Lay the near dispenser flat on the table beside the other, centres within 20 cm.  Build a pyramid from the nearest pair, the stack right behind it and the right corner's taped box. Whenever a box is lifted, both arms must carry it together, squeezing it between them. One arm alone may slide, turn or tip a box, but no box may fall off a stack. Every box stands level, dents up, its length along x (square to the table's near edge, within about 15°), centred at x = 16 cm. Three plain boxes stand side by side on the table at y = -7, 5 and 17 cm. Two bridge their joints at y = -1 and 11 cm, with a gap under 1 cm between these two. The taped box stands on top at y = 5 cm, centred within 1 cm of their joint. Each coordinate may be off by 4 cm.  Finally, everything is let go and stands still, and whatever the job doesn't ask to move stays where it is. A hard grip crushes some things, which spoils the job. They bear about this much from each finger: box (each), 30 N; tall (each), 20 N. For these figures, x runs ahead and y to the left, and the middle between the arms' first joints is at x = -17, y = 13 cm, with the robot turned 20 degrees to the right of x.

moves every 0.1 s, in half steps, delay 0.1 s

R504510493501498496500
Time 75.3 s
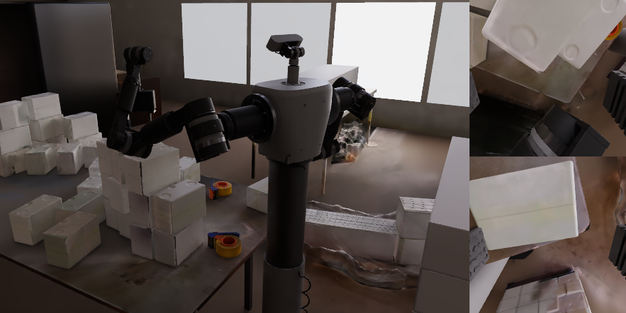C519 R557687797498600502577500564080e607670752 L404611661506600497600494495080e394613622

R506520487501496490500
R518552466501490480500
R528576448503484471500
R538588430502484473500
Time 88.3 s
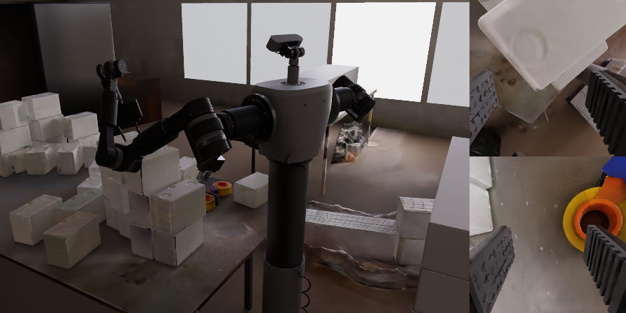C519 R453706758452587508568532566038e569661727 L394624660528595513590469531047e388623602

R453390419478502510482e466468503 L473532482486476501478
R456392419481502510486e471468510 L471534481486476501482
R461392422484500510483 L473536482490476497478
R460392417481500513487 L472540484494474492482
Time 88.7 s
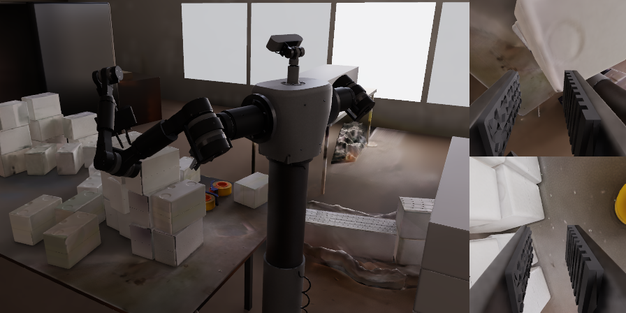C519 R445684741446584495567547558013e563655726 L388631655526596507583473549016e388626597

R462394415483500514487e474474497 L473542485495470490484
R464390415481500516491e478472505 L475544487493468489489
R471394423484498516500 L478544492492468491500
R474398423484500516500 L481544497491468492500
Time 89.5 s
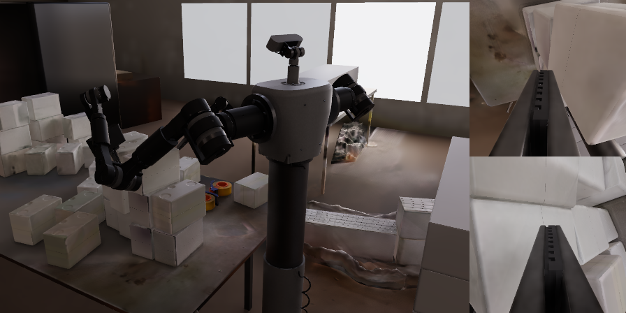C519 R433651712431569479556569545000e555648723 L381650652532594508554475580000e391635590

R493510489e504496519 L505516510
R498504496e503496524 L500502506
R499502507 L498498506
L498498506
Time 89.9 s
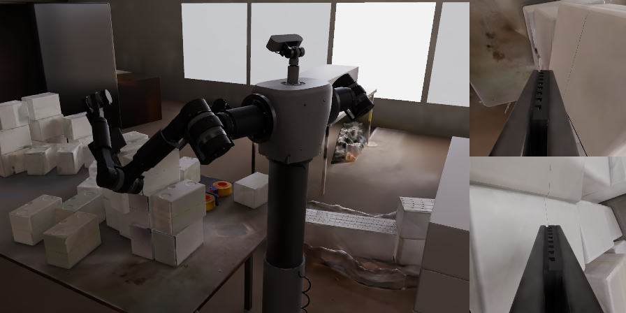C519 R433652710431569478556569546000e556648725 L381652652533594508554475581000e392637589

L498496506
L498496506
L497498503
hold
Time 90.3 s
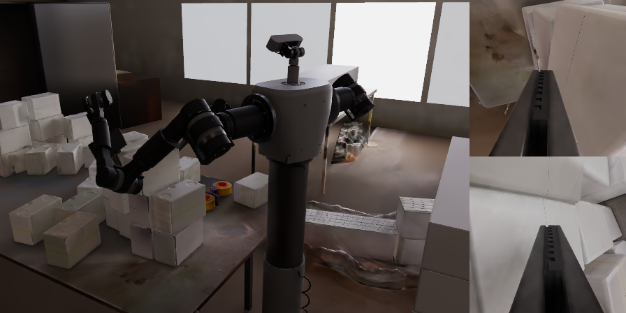C519 R432653710431570478556569546000e556648725 L382652653532594508554474580000e391637589

hold
hold
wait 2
R493498489499496504500 L509500508500498497500
R486498480499494507500 L517498514501496496500
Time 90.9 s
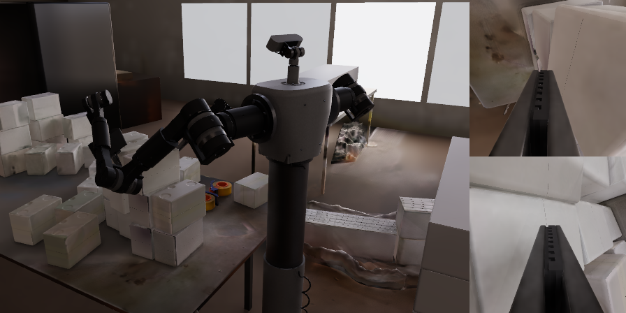C519 R432652710431569478555570546000e556647726 L382652653533594508553474581000e391637589

R482500475500494506500e502490523 L520498520
R479500469500494506500e500484531 L525500523503498497500
R483502483 L520500520
R488502487 L514500514
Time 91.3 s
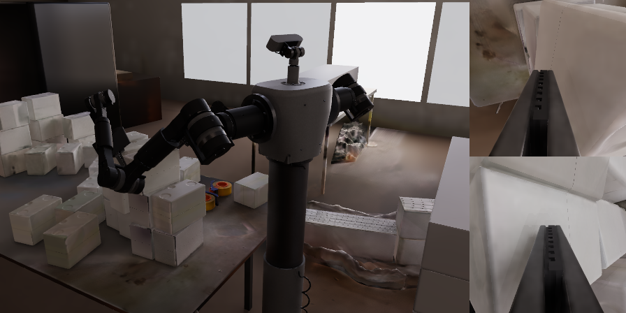C519 R428653705429566476550572548000e555646729 L386652657535593510551472581000e392638591

R494498492e501486524 L506500508
R497500495e503486537 L505500504
R499502504
R500500500 L502500501
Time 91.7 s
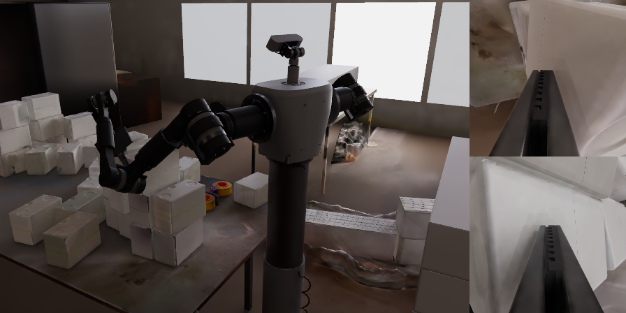C519 R427652703429566475550572548000e555643732 L387652658535593510551472581000e393638592

L500500503
R498500499e504486529 L503500503
R497500497e503482537 L503500503
hold
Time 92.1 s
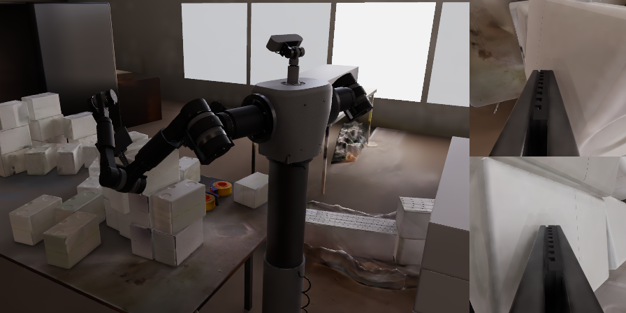C519 R426652703429566476550572548000e555642734 L387652659535593510551472581000e393638593

R498500499 L503500503
R498502496
R498500496e503488521
Re503490521
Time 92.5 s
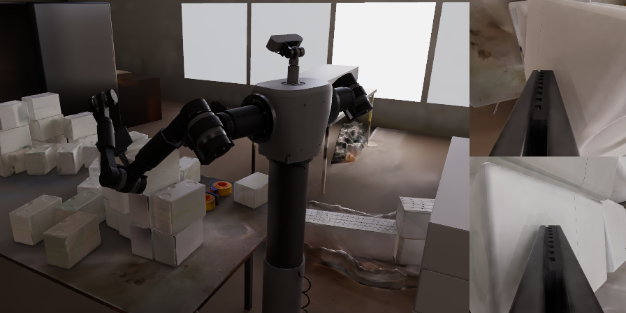C519 R426652703429566476550572548000e555640736 L388652659535593510551472581000e393638593

hold
hold
hold
L500500503
R498502499 L502500504
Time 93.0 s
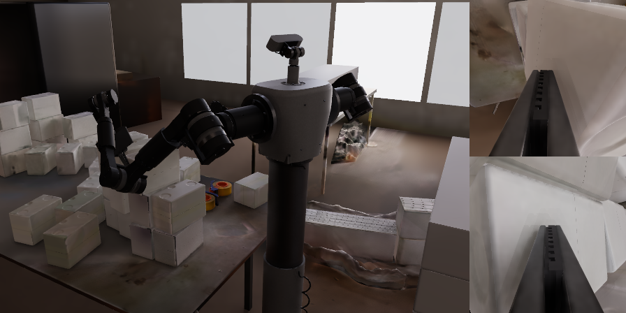C519 R426652703429566476550572548000e555639738 L388652659535593510551472581000e393638593

hold
Re502494513
Re502494513
hold
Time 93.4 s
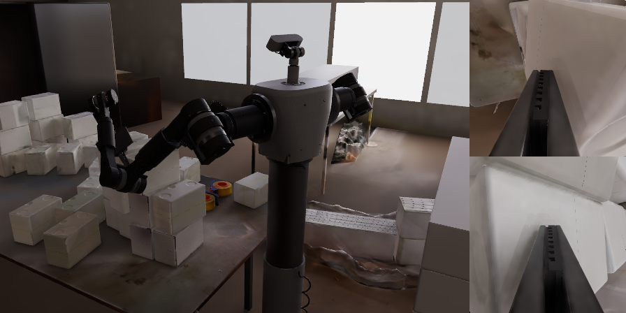C519 R426652703429566476550572548000e555638739 L388652659534593510551473582000e393638593

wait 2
R498498496
R498498496 L503500503
hold
Re502496510
Re502496510
hold
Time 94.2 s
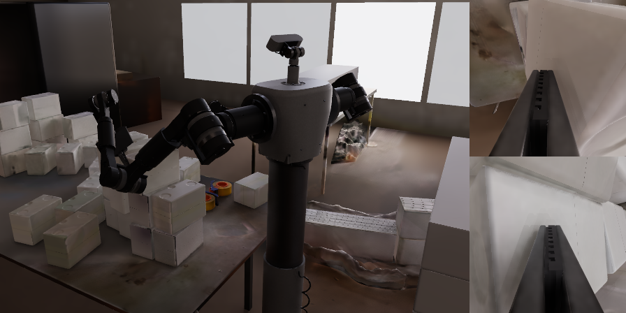C519 R426652704429566477550571548000e555637740 L388652659534593510551473582000e393638593

hold
hold
R505492494 L507492501
R512482492 L514484499
R528470492501502498500 L524472499
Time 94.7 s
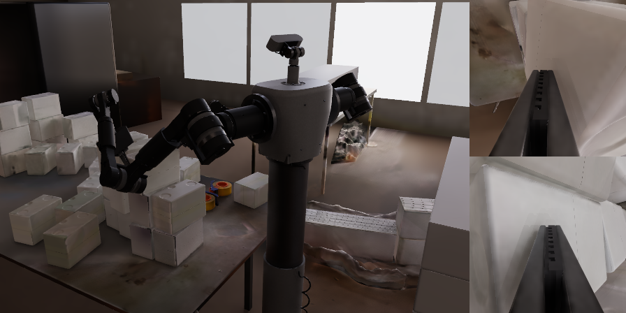C519 R427652703429567477551571548000e555637742 L389651659535593509551473582000e393638594

R539460491504504498500 L534462503
R565454494508508496500e512480542 L550458516
R585452498509514492500e513472547 L563456527500502500500
R603454511516518487500 L579460546
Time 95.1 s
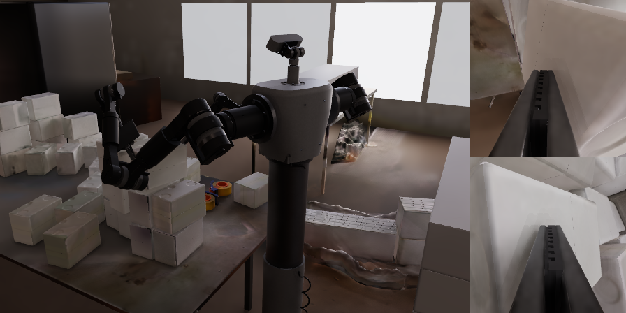C519 R441644702432572485559566547000e557634747 L399643661535593509551474582000e395637601

R613460514519520484500 L583466560500502503500
R620466522518522481500 L587474576
R619470530518524479500 L589478590
R608480536517526477500 L584486602500500500500
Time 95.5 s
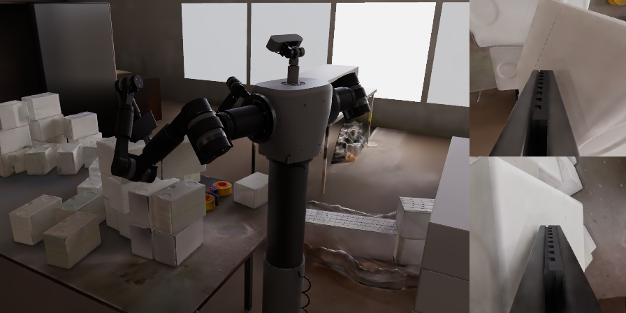C519 R467638707444583506576549542000e557628753 L416637676534594508551474582000e400634616

R599484541514526478500 L576490609499496502500
R577494539510524482500 L564498598500496503500
R560500535506522487500 L553504589500498503500
R538504524502516491500e506482518 L535506561
